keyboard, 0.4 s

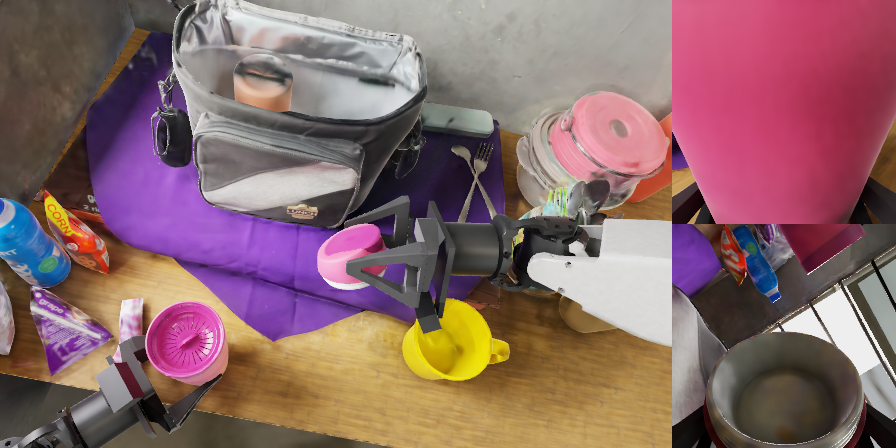R 90 407 181, -99 15 2, -11 -56 -82, 75. L -84 590 90, 79 12 60, 60 1 -80, 71. Camera 643, 15 88 45, 99 -16 0

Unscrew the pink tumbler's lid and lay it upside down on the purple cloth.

R> d5 f1 w2 k24 e5 x42 L> x41
